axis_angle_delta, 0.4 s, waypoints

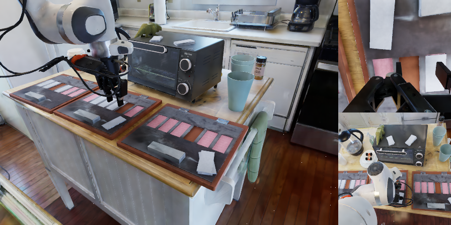R 452 -39 56, 0 -1 -100, 10 99 0, 54. Camera 1 -567 410, 71 47 -52, 54 -84 -3

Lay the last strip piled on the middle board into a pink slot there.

position: -5.4 -4.4 -0.6; rotation: 0.04 0.06 -1.00 3.0; gripper: 5.3
